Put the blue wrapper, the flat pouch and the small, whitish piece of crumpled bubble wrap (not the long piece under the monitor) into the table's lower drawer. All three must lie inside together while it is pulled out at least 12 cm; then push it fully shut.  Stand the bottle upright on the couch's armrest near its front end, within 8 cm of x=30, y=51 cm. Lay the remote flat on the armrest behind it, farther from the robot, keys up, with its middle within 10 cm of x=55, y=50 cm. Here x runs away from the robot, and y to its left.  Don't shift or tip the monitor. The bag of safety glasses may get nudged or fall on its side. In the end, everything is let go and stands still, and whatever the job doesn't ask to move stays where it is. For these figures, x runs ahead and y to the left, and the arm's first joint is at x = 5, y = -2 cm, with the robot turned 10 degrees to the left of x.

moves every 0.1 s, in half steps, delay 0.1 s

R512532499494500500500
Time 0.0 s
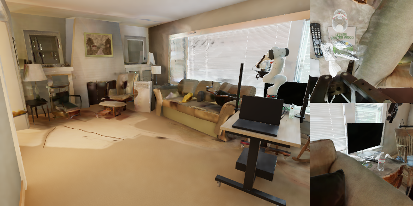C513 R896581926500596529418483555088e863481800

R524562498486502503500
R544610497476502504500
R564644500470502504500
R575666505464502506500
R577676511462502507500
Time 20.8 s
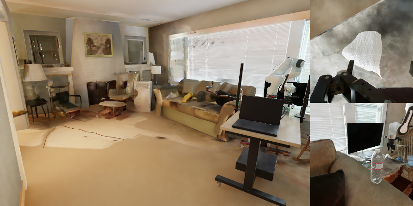C513 R973670878497600498400497491088e939508830

R531502520506498494500
R525492514506498494500
R523486512503498492500
R523486512503498492500
R519486511504498494500
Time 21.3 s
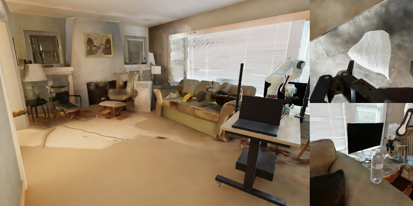C513 R975672879497600499400497490088e941511831

R513488507504498494500
R506490502
R502492498
R500494496
R496494496
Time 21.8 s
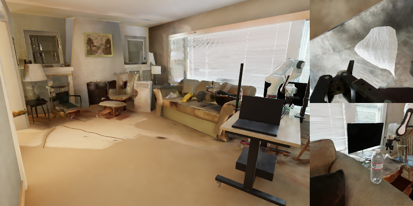C513 R978671881500600501401500490088e941511831

R496496494
R494498494
R496498496
hold
hold
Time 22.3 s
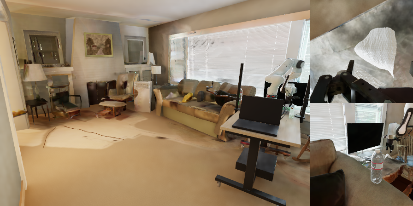C513 R977670880500600501401500489088e940510832

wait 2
R500522500
R500544500500500500500
R500566500
R498584506500498502500
R503590512
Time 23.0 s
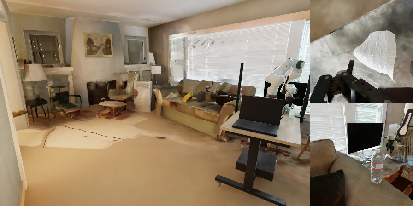C513 R977673879501600500401501489088e941512833

R509590513
R511584515
R513580513
R511562513
R511546511
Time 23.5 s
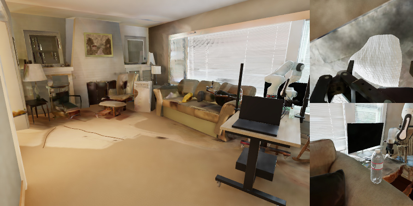C513 R976684879500600500401500488088e946520837

R511532511
R511526509
R509522509500498500460
R507524508500498500460
R505522508500500500460
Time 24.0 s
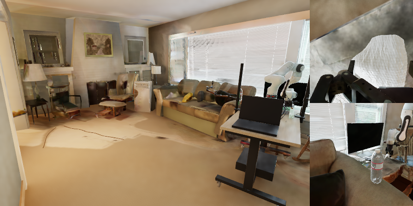C513 R977687879500600501401500488081e947523838

R502518506500500500460
R502510504500500500460
R502502502500500500460
R502498500500500500460
R500494498500500500463
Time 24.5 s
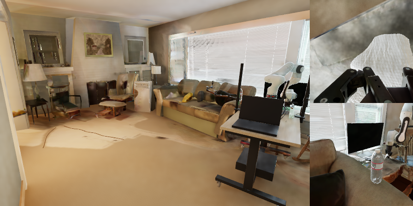C513 R977690881500600501401500488027e948526840

R498494498500500500473
R498496498500500500475
R498496498500500500475
R498496498500500500475
R498496496
R498496496
R498496498
R498496498
R498496498
R498496498
R498496498
R498496498
R498496498
R500496498
hold
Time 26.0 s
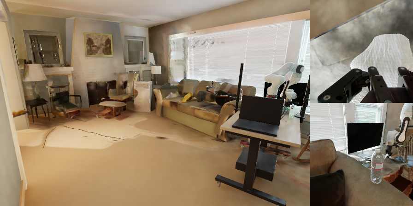C513 R977689880500600501401500488024e948526839

hold
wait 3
R500476500
R500450502500502498490
R496416500497520490490
R490390499495536484490
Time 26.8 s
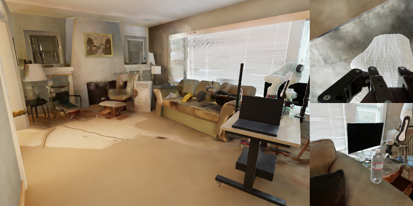C513 R978686880501600501401501489024e946522840

R482370497492550476490
R474360498490556473490
R464370499490558471490
R454384497492556470490
R441410492492556472490
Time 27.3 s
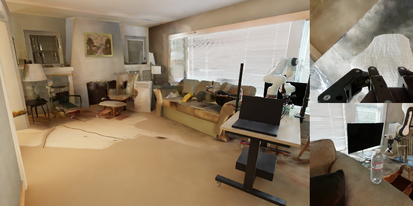C513 R975664881517598494404518524024e927504848

R433430485490554473490
R422452479488554473490e392452534
R416466478486554473490e400462529
R400478479486558471490
R390486480486562467490
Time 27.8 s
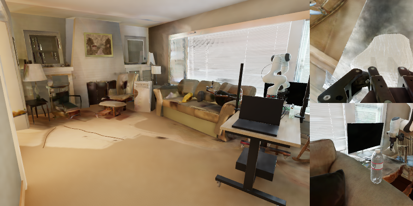C513 R958655879527595482423532554024e908494856

R376496477485568463490
R366504475485572459490
R360518476485578459490
R356530478483580457490
R358550478483580457490
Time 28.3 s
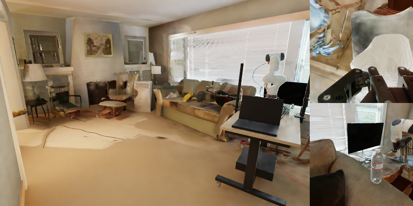C513 R931657876534586462465549580024e893494864

R360570478481580459490
R366588481481582459490
R373600485479582459490
R391616490479570463490
R405628491480560471490
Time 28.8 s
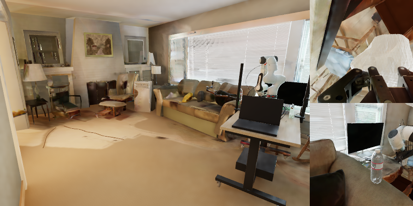C513 R904668872527575440521556580024e883505879

R429644491479538483490
R449654490479522493490
R465662490480510499490
R471666490482506501490
R473666492484504503490
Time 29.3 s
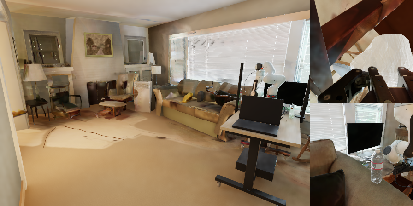C513 R896689870523570432536559572024e881526893

R473664492486502505490
R472652494490502503490
R472638494494504502490e475646522
R471628492496504500490
R473622492498502498490
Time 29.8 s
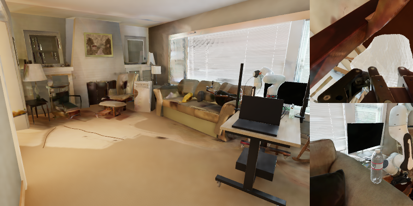C513 R894714869522567429537562569024e880552900

R479612493
R483604493500500496490
R488596495
R492592495500502496490
R494586494500502496490
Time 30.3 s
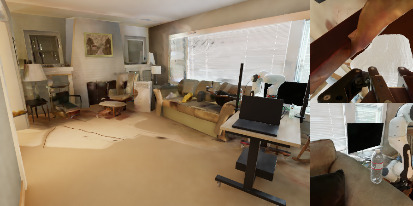C513 R892728869524567430538560570024e877566900

R494584494
R491568493
R489550491
R489536489
R487526489
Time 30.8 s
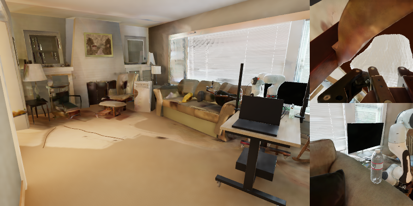C513 R893736870525568431539559571024e876574899

R487520487
R487518487
R489516487
R493512488
R498506494
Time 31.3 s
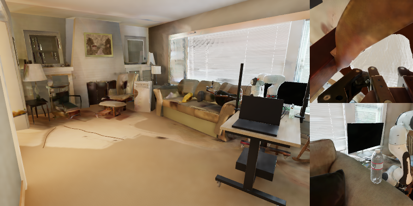C513 R892739869525567430540558571024e875577899

hold
R502494502
R502494502
R500494500
R500496498
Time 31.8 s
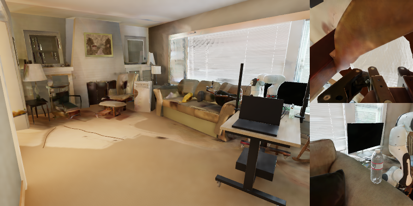C513 R892740869525566430539560570024e874578898

R500496498
R500496498
R500496498
R500496498
R498496498
R498496498
R498496498
R498496498
R498496500
R498496500
R498496500
R498496500
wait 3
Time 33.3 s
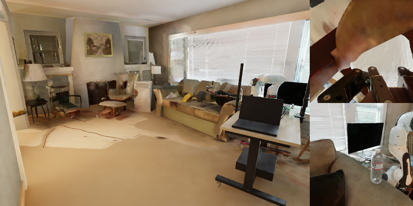C513 R892739869525566429539560570024e875578898

hold
hold
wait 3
R500502502502500500525
R500502502502500500525
R500502502502500500525
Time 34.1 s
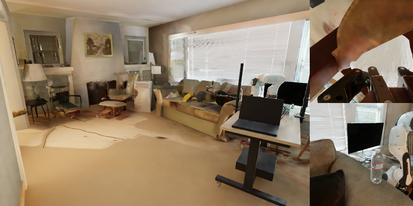C513 R892739869524566429539560570031e875577899

R500500502502500500518
R498480500500500500512
R498460498500500502500
R496440498498500504500
R496428498498500506500
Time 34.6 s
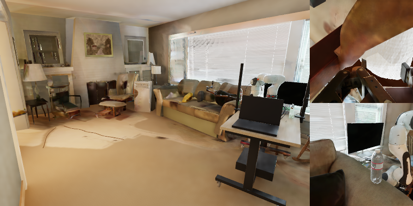C513 R891735868524566429539561569053e875573899

R498410502496500506500
R504398502497500508500
R508384503497500508500
R510374501495498508500
R512354501498498504500
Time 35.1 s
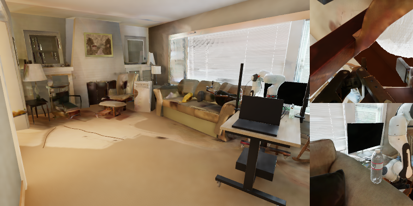C513 R892722869521566428537563568053e877560900

R512336501502498500500
R514316503504498496500
R518300503506498494500e482302441
R553310516514502493500e495306426
R584326526522504494500
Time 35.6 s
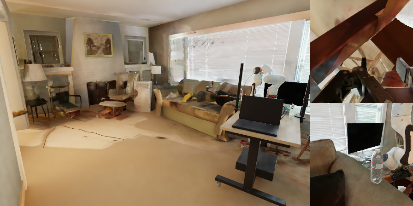C513 R894695871520568429538561569053e880534896

R621374542532506500506
R644422552540508503506
R661462561545510507515
R669486562545510507510
R671498568543510507509
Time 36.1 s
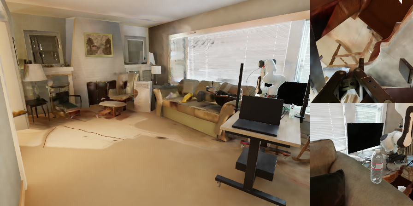C513 R920676881514583446542544579069e890511883

R669502572543510507500
R670504580542508505511
R672504586544508505511
R669516588545510507511
R667528591545512507500
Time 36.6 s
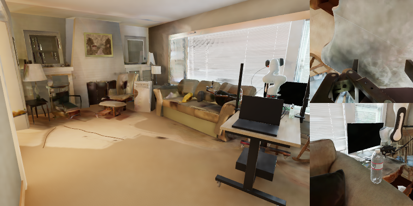C513 R949675890507594468547525585078e909511875

R663552591545512507508e626578465
R659576589543510507508
R632586581537508507506
R605590573530508506500
R566572558520504503500
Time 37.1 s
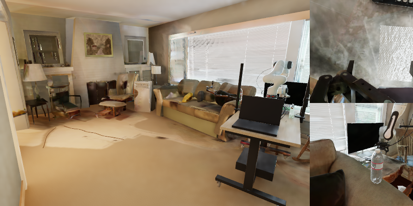C513 R980681902501600495553504585088e930519865

R535552548512502501500
R515534539506500500500
R505522536
R504518530
R506516524
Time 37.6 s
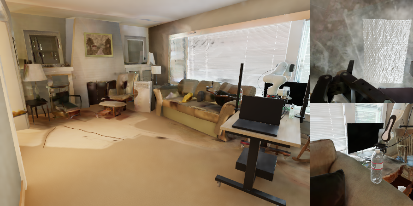C513 R983685906500600499553501585088e936526863

R505518518
R503514512
R502510504
R504504500
R504500496
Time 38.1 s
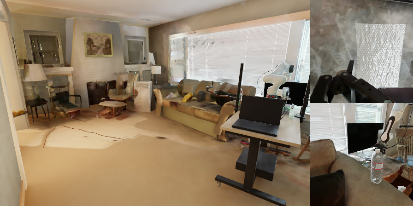C513 R983688908500600500553500585088e937528864

R504496494
R502496496
R500496496
R498496498
R498496498
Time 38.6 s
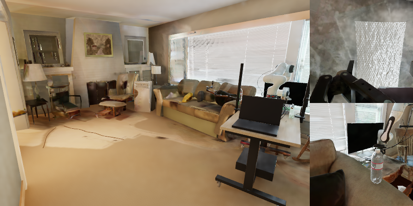C513 R984688908500600500553500585088e937529865

R498496498
R498496498
R498496498
R498496498
R498496498
R498496498
R498496498
R498496498
R498496498
R498508498
R498520500500498502500
R498528500
R500536502
R500544502
R504548506
R509550507
R511550509
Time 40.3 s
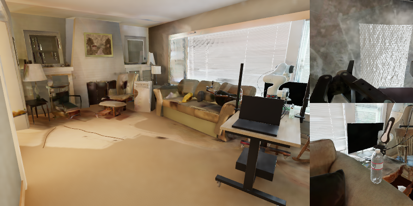C513 R983691907499600499553501585088e937530865

R511544509
R513536509
R513528509
R513524509
R511522509502498498460
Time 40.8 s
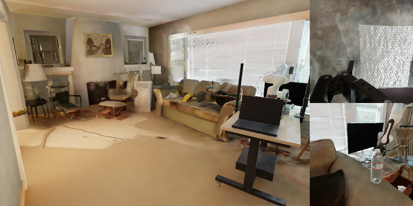C513 R983694907499600500553501585088e938534866

R511522509502498498460
R509520507502498500460
R506516506500500500460
R502516502500500500460
R498518498500500500460
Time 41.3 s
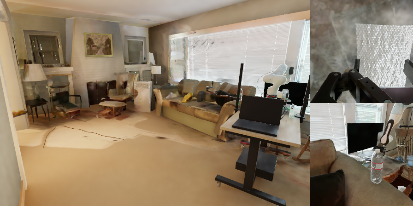C513 R984695908500600501552499585071e938534866

R498518498500500502460
R498518498
R498518498
R496518498
R498494500
R498468502
R482436499498500500490
R464408495496502500460
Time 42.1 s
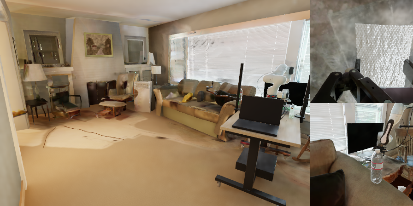C513 R986692910502600501552498585061e937532866

R407408482490504503460
R360410472486508505460
R321428462482512505460
R500500500500500500465
R500500500500500500474
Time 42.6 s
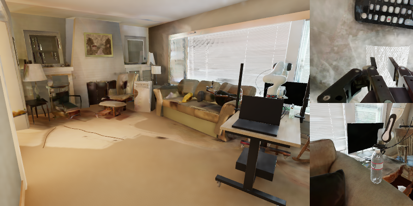C513 R968683910500600496552503585016e930523868

R538508497504502500484
R525508488502502500494
R510506493
hold
R496500502
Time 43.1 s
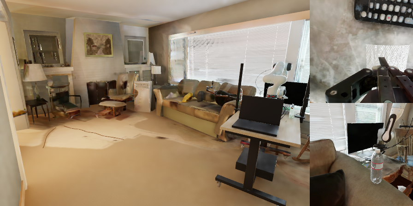C513 R973684910501600498553501585000e930523869

R496500502
R496500502
R496500500500500502540
R496498500500500502540
R512502495500500502540
R526506492502500502540
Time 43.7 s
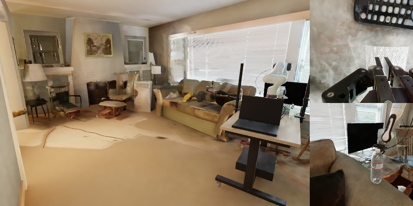C513 R973684910501600498553501585016e930523868

R539510489502500502540
R545514487502500502540
R547516489500498502540
R545516491500498504540
R541516491500498504531
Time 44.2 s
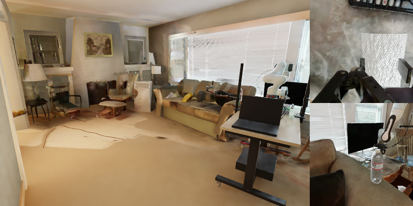C513 R981686908501600500553499585066e934526865

R539516491498498504522
R526512492498498504512
R514508495
R502504498
R498502498496498504500
